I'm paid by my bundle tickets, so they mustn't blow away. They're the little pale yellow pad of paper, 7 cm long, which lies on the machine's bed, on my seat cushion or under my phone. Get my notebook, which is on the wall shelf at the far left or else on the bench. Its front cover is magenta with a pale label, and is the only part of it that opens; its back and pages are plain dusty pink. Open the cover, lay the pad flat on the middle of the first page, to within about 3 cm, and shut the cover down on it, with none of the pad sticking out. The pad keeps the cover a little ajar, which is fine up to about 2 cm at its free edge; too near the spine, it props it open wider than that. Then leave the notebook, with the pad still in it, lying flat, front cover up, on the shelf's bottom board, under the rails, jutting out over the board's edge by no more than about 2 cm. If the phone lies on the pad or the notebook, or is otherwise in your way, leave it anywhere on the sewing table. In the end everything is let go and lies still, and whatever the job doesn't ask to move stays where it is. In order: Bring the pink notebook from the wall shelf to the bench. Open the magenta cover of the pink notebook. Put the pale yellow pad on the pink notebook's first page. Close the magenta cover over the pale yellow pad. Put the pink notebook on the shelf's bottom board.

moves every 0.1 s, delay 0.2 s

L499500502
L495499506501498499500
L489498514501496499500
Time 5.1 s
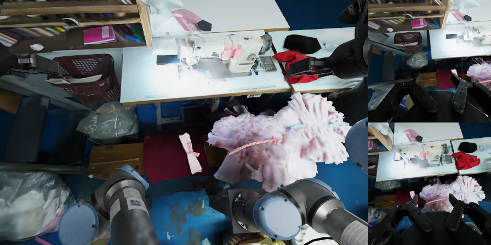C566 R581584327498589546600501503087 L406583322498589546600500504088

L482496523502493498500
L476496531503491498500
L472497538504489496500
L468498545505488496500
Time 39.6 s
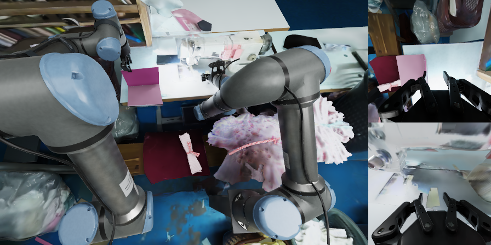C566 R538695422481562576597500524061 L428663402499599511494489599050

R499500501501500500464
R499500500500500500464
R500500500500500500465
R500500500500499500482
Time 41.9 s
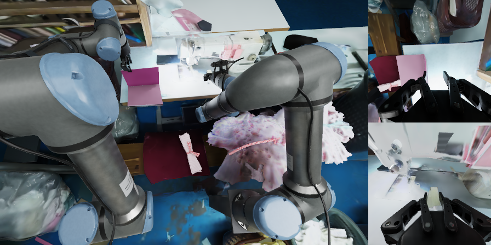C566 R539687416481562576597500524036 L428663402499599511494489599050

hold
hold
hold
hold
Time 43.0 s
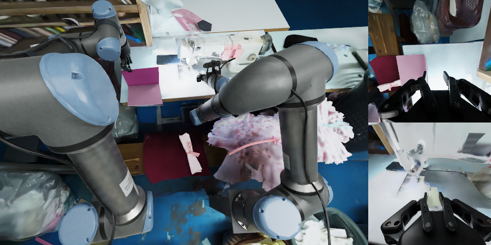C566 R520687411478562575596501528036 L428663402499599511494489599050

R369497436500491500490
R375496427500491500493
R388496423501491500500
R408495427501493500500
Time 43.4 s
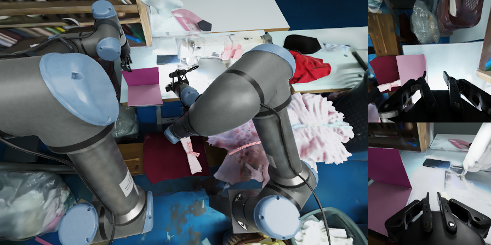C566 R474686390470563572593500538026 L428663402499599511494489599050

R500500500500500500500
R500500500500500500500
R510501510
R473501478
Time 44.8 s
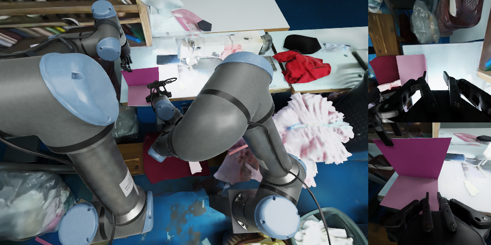C566 R467687380484568571598502521026 L428663402499599511494489599050

R556491512498531499500
R553488510500528499500
R546488507501524499500
R537488505502518499500
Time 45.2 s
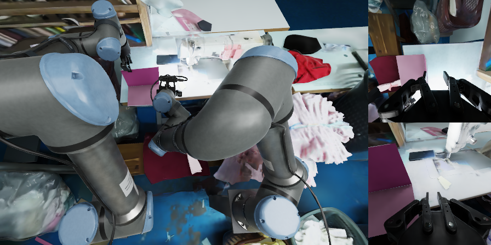C566 R487686385512571569598500483026 L428663402499599511494489599050

R523491503502512500500
R510494502502505500500
R502498501
R500498501
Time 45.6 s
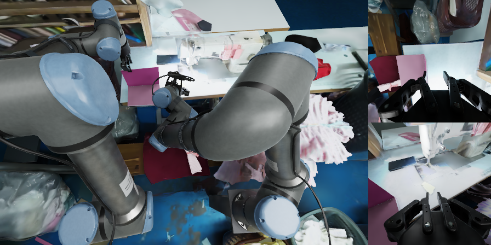C566 R497683386525570567594500466026 L428663402499599511494489599050

hold
hold
R500500501500502500500
R499503504499505501500
R498507509498509501500
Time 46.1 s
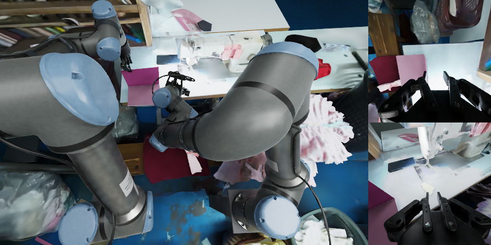C566 R497683386525569568594500466026 L428663402499599511494489599050

R497512513497513502500
R498514515497517502500
R500513516497520502500
R502512516498521501500
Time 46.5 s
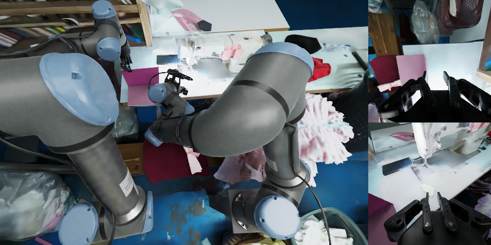C566 R496686390533572561588501452026 L428663402499599511494489599050

R503510515499522500500
R505508514500521499500
R506505512500520499500
R507503509500517499500
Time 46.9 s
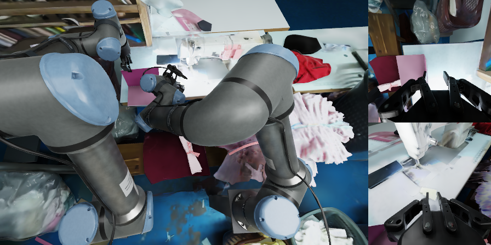C566 R497689395547573549572500431026 L428663402499599511494489599050

R506502506500513499500
R504501504501508499500
R502501502500503500500
hold
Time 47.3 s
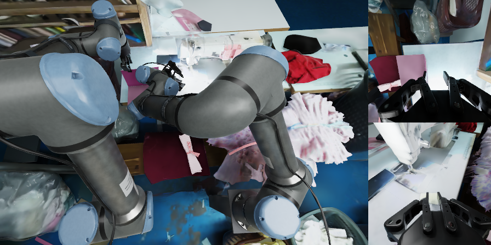C566 R499689398556572541559500419026 L428663402499599511494489599050

hold
hold
hold
R500501500500500500540
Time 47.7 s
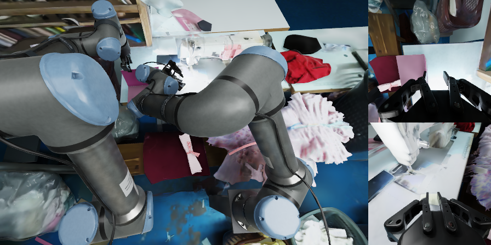C566 R499689398556572540558500419026 L428663402499599511494489599050

R500501500500500500540
R500501500500500500540
R500501500500500499540
R500501500500500499534
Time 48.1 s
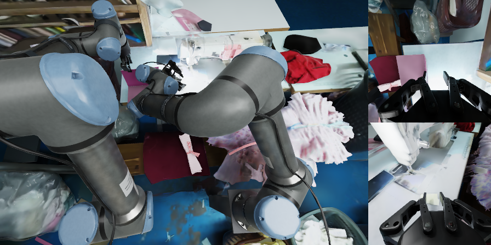C566 R499689399556572540558500419053 L428663402499599511494489599050

R500500500500500500521
R499499500500500500508
hold
hold
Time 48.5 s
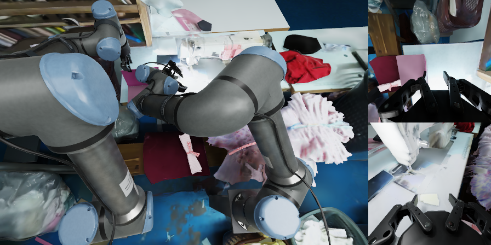C566 R499690398556572540558500419087 L428663402499599511494489599050

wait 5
R500505503
R501510506
R501515508
R502517508
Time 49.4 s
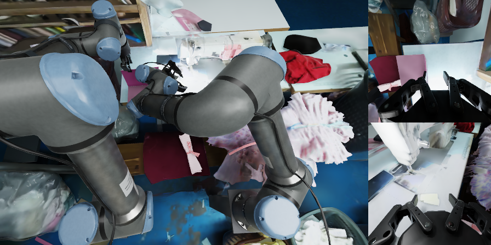C566 R499691399556572540558500419087 L428663402499599511494489599050

R502516508
R502513505
R502509502
R501505500
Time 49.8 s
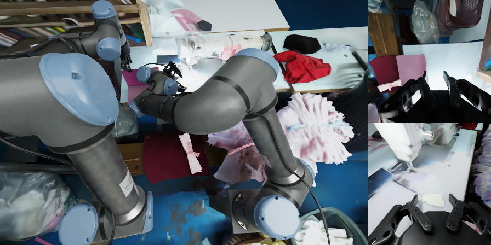C566 R499695402556572540558500419087 L428663402499599511494489599050

R501504500
R501502500500500500467
R501503499500500500467
R501502499500500500468
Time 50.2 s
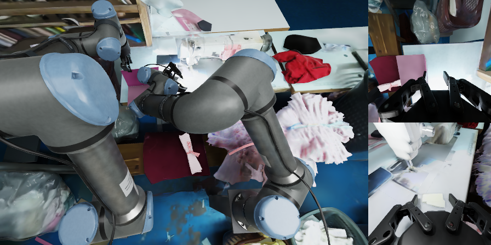C566 R499696402556572540558500419086 L428663402499599511494489599050

R502502499500500500484
R501502499500500500488
R501502499500500500488
R501502499499500500488
